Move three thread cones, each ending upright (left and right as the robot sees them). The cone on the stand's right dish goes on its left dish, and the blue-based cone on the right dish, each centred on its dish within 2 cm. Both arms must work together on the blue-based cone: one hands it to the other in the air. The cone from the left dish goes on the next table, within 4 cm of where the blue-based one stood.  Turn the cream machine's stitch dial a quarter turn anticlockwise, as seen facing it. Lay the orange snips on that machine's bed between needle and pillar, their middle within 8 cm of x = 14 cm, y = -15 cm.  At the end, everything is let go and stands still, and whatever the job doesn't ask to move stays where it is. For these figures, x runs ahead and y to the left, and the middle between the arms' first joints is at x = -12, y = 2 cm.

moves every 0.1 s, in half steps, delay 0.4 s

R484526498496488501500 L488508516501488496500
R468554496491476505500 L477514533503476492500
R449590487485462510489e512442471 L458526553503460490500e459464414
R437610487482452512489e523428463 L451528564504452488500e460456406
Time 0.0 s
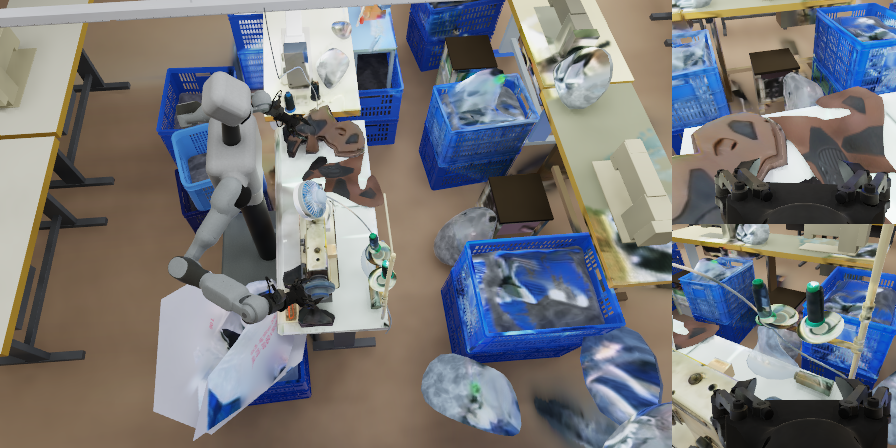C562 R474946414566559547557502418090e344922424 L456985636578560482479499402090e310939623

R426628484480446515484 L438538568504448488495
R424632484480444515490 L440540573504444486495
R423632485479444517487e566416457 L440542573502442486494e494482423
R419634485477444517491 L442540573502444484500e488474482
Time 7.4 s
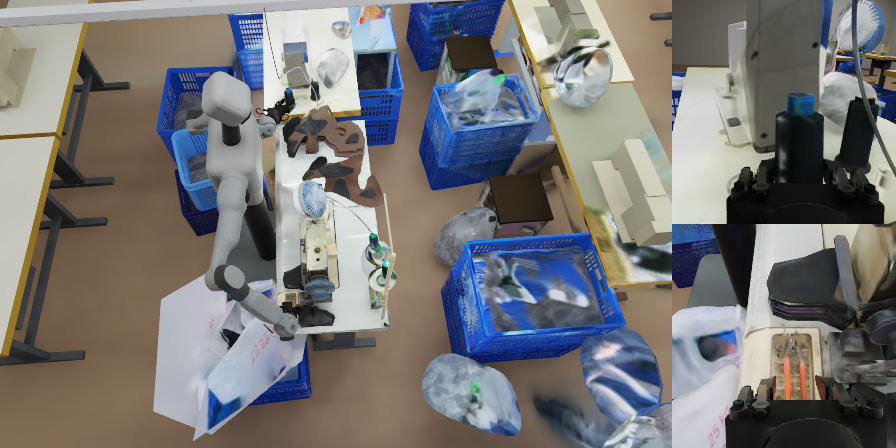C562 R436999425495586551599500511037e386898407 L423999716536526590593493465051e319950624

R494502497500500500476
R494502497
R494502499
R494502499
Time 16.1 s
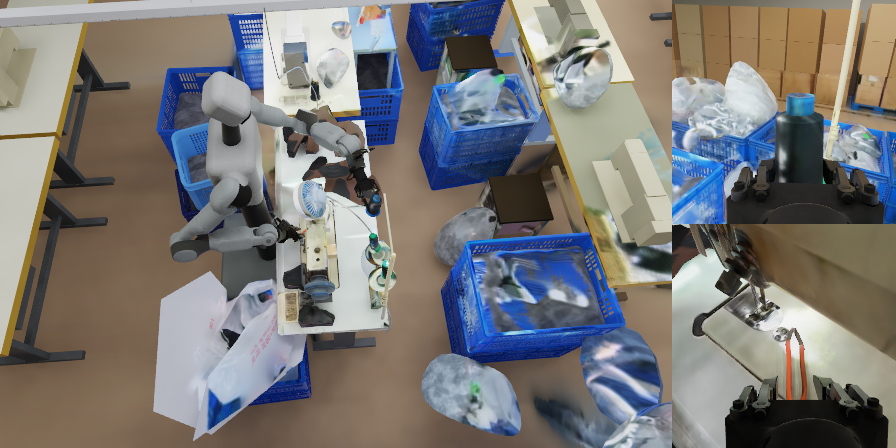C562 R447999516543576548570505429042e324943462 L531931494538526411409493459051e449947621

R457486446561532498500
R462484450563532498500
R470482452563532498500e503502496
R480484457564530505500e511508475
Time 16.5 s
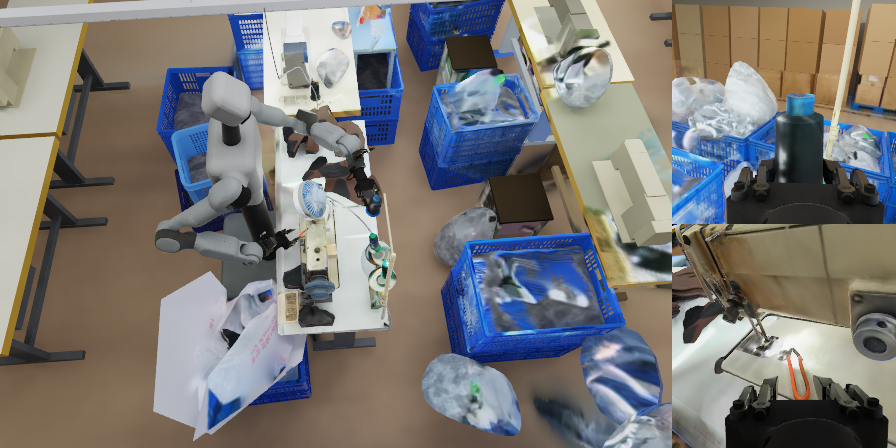C562 R441999507558550564556533424042e315932467 L531931494538526411409493459051e449947621

R482492467565522511500
R495492475566516517500
R505494476566514521500e525520465
R511490479567512523507e526514459
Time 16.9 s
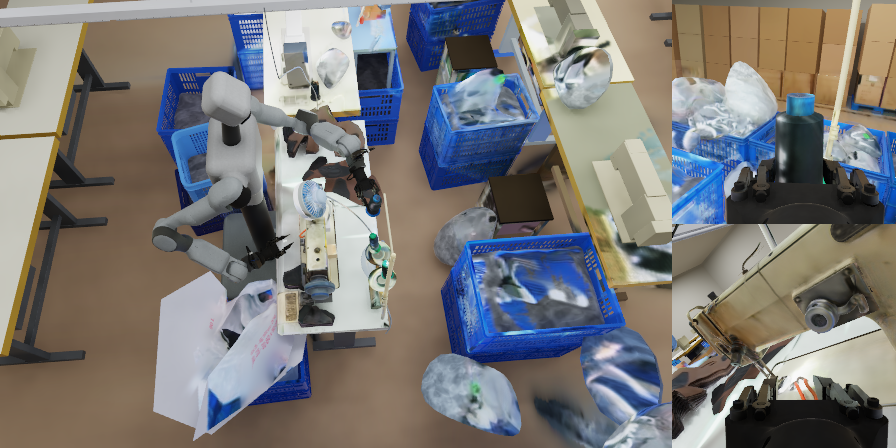C562 R435999497574518565540566437042e314931467 L531931494538526411409493459051e449947621

R506492483567508525507
R509490481567508523507
R509490481567510523500
R511492481565510523505
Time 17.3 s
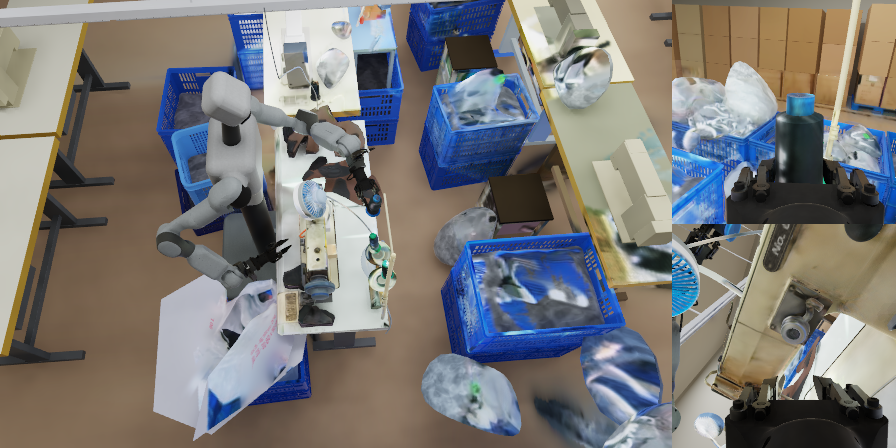C562 R435999492580498559523593473043e317934463 L531931494538526411409493459051e449947621

R508490483563510523500e515496466
R508494487550510517500e518488454
R500498498538502515500
R500500502521500509500
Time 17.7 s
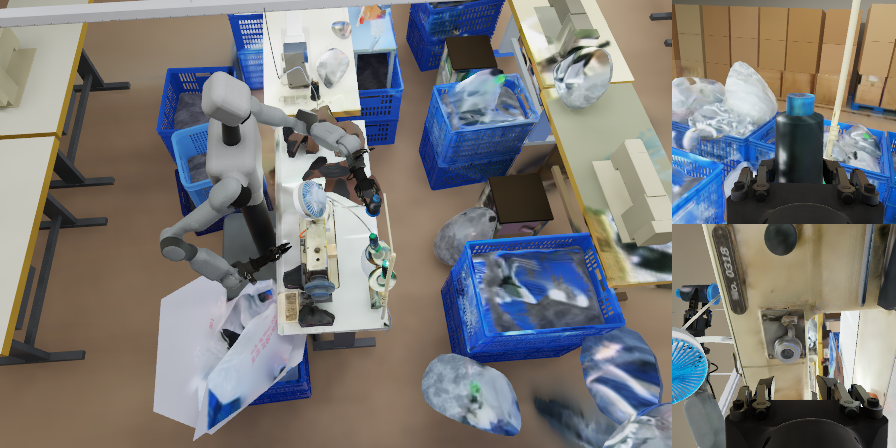C562 R436999487586485549506598520051e320936459 L531931494538526411409493459051e449947621

R500500502506498503500
Re506498487
hold
hold
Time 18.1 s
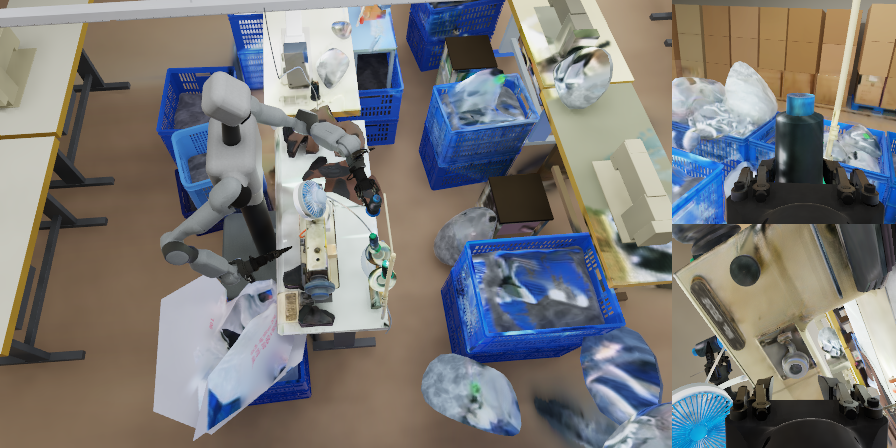C562 R437999484590481539499589546053e322935455 L531931494538526411409493459051e449947621

R513498508
R528496514
R542492520e522508475
R548490521e527510467
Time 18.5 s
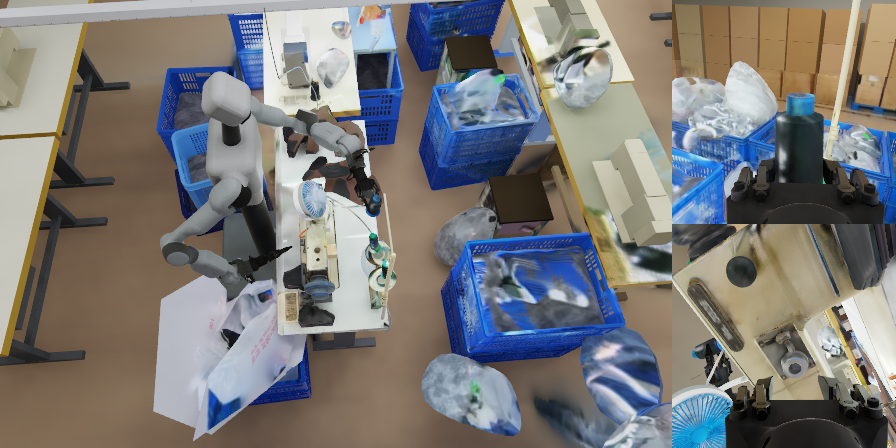C562 R437999485590481540498589546053e322935454 L531931494538526411409493459051e449947621

R541490524
R536490519
R526492514
R521494509e514504484
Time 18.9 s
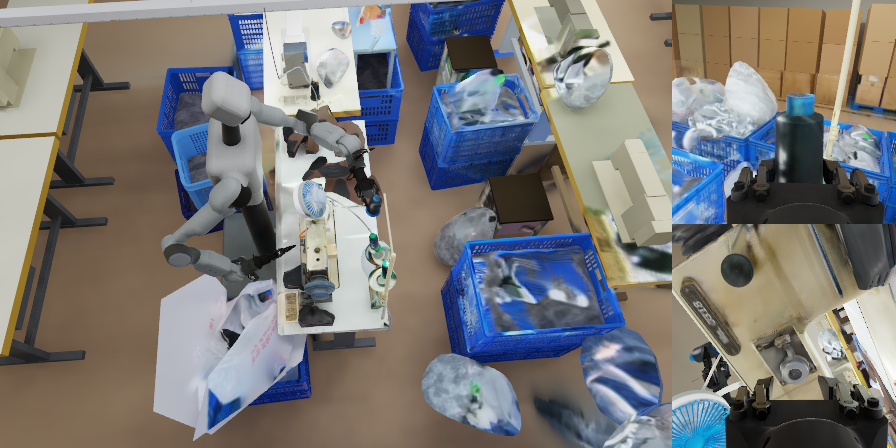C562 R444999487590482539498589546053e324936452 L531931494538526411409493459051e449947621

R511498506500500500460e515500480
R505498507500498500460
R502498502500500500460
R502500502500500500465
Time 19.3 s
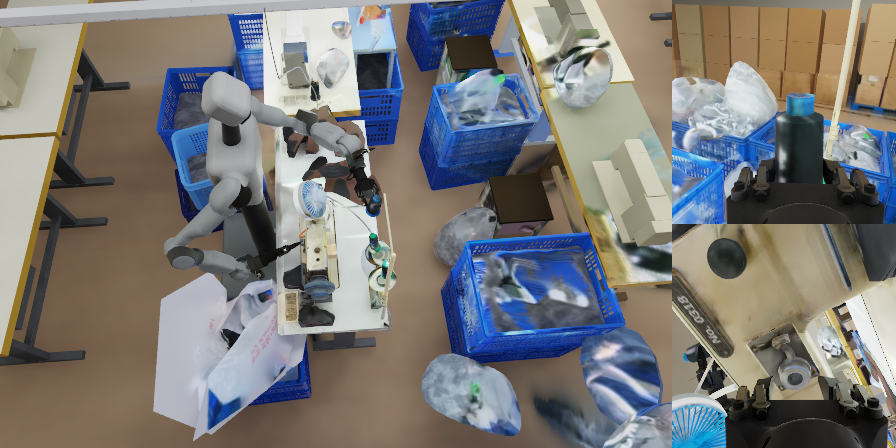C562 R449999490590481539498589546053e327938450 L531931494538526411409493459051e449947621

R502500502500500500465
R502500502500500500464
hold
hold
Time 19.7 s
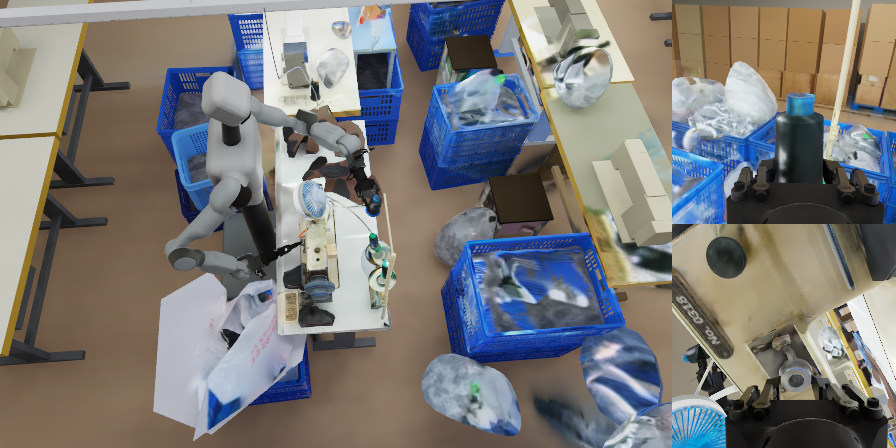C562 R450999490590481539498589546036e327937448 L531931494538526411409493459051e449947621

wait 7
R502500502486498498490
R502500502474498498490
R501502504456498498490
R501502504446500497490
R502502502440500496490
R502502502438498498490e468460516
R502502502438498498490e467460520
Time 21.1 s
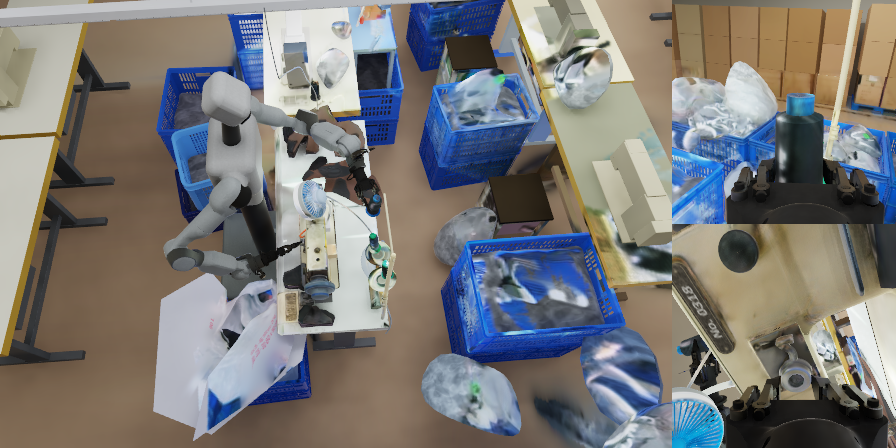C562 R450999490590487542500595530036e326934448 L531931494538526411409493459051e449947621

R502502502440500498490
R502502502440502498490
R502502502440502498490
R502502502440500498490
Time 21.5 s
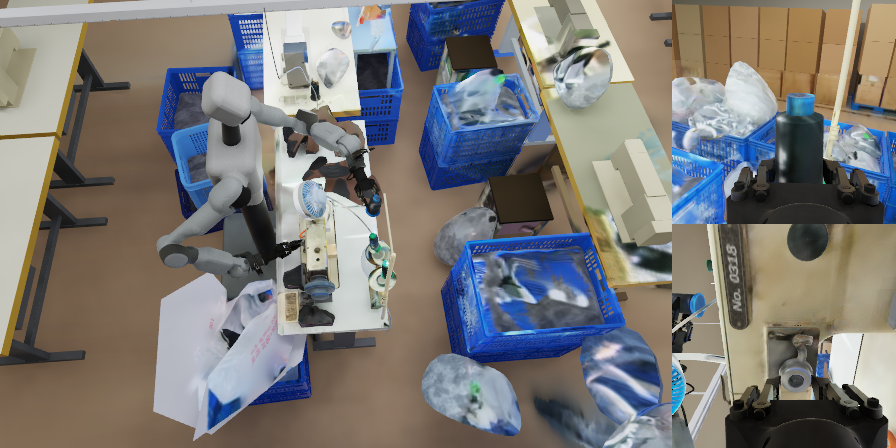C562 R450999489589503545503599486036e321926449 L531931494538526411409493459051e449947621

R500504502440500498490
R500504502442500498490
R502504502444502498490
R502504502456502498490
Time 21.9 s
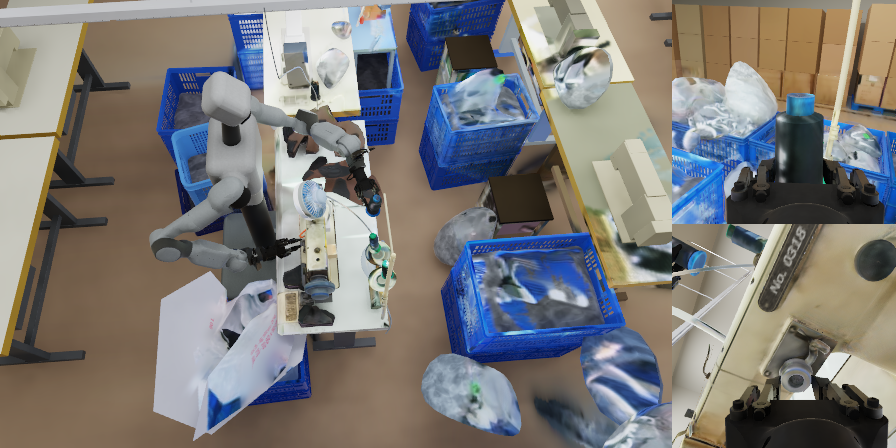C562 R450999489590519539506583444036e316919452 L531931494538526411409493459051e449947621

R502504502466502499490
R500504502484500502518
R500504502498500502518
R500502502500500500516
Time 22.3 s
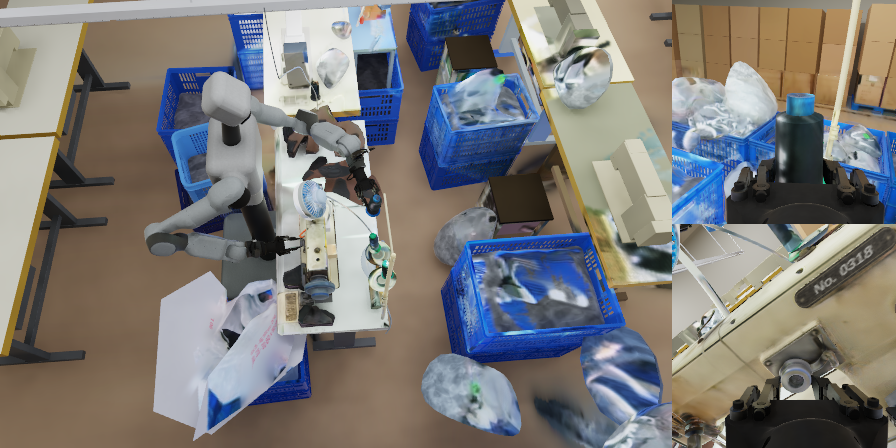C562 R450999489591531528508554416036e313915456 L531931494538526411409493459051e449947621

R500500500500500500506e506498489
Re506498489
hold
hold
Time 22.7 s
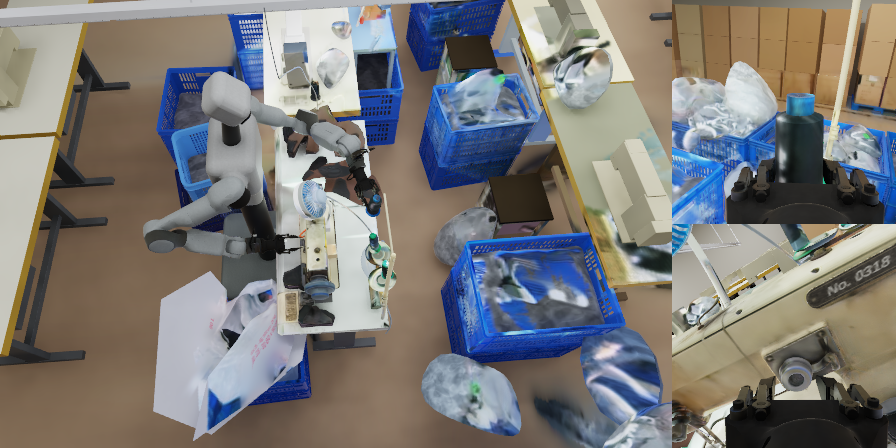C562 R450999489591533526508547412052e312914458 L531931494538526411409493459051e449947621

hold
R481494493
R465486487498498500500
R454470465488490500500
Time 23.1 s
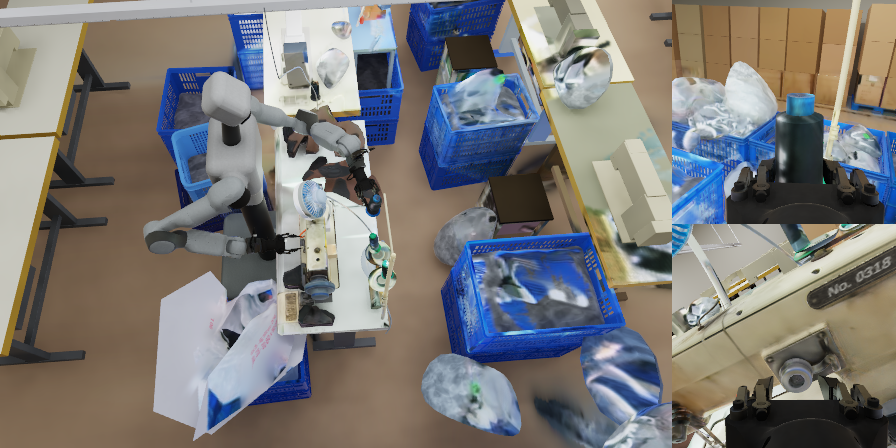C562 R450999489591533526508547412053e312912457 L531931494538526411409493459051e449947621

R457454448480484501500
R470438425467472502500
R484426411459464503500
R495420402453458502500
R499420403451458501500e533386482
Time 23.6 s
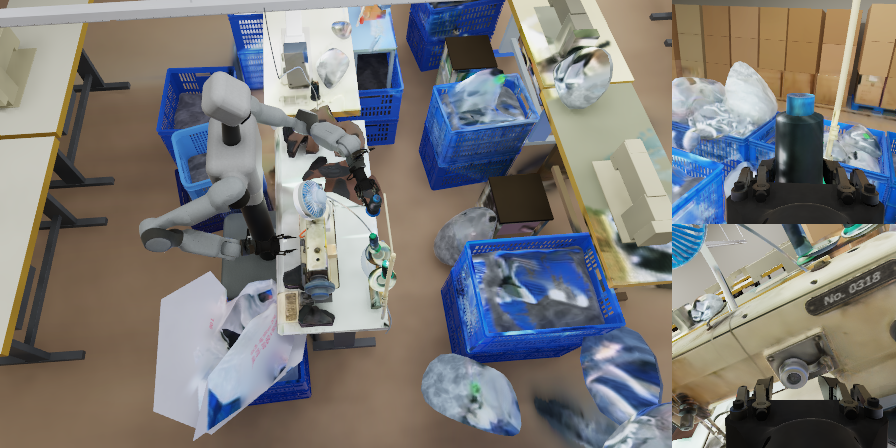C562 R443996484589534529513541410053e313900454 L531931494538526411409493459051e449947621

R516422401457468502500e527414494
R534420400465478503500
R559422405477492503500
R581424410488504502500
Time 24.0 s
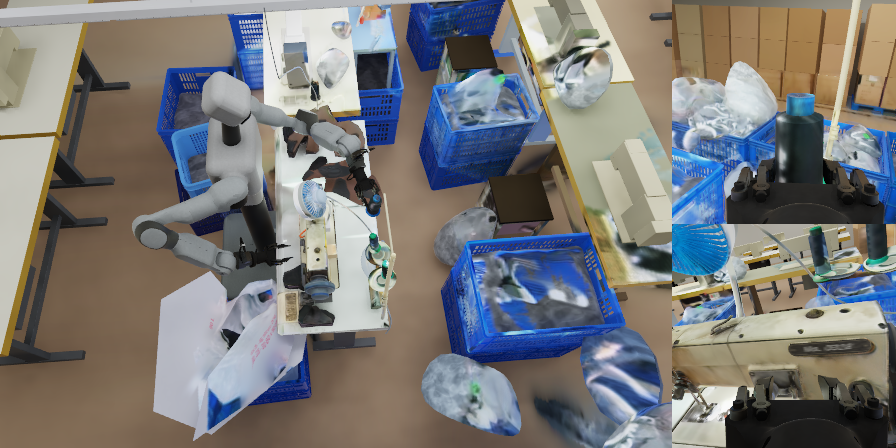C562 R441980466580545540538514409053e318879447 L531931494538526411409493459051e449947621

R592424418494510501500
R598424418496512501500e525508463
R610436434494510501500e535522448
R622444450492506499500
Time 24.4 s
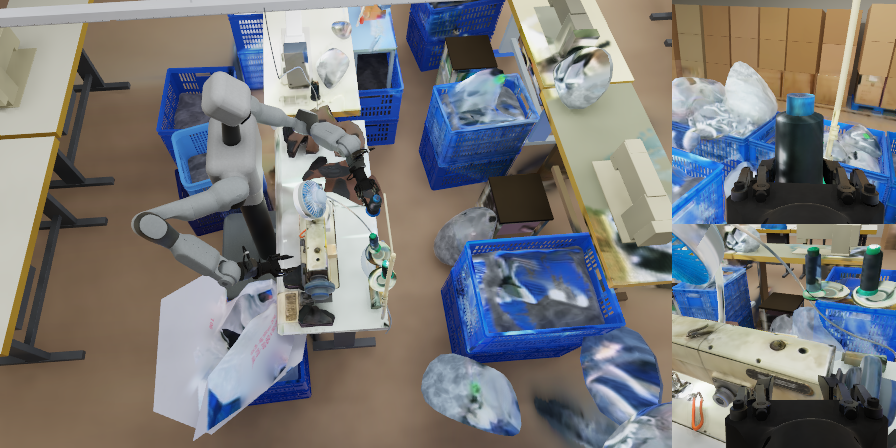C562 R451965447576553537543502410053e323868444 L531931494538526411409493459051e449947621

R636464482492500499500
R647480502490498499500
R652492523490494499505
R655496529490492499505e623562412
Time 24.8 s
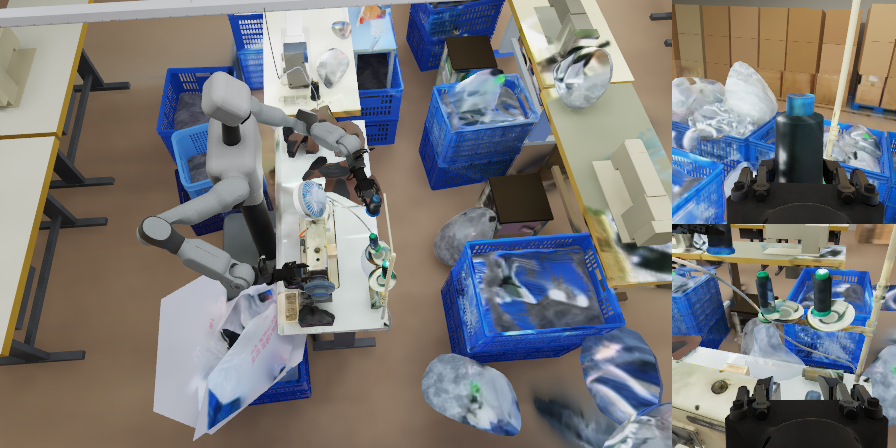C562 R471953432578556528534500406053e331870435 L531931494538526411409493459051e449947621

R653498531490492499506e630566423
R655492531490492497500
R627492527492494497500
R601494526494494497500
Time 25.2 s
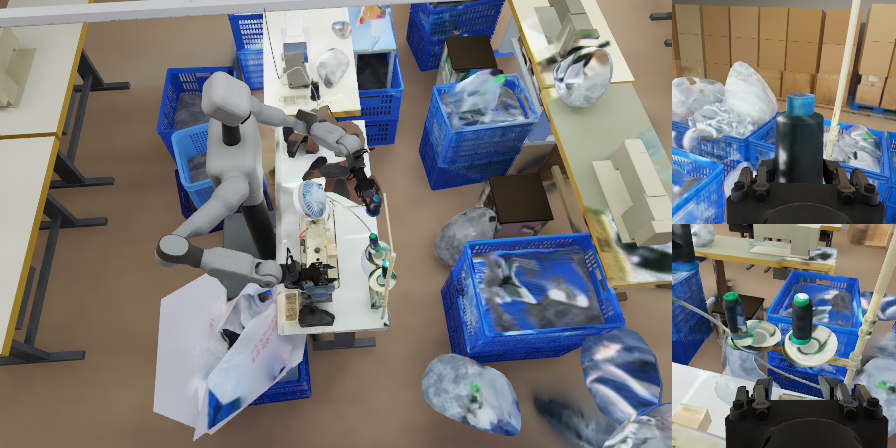C562 R499952432577559524535493406057e350877419 L531931494538526411409493459051e449947621

R554496516
R523496509
R506496501
R504496499
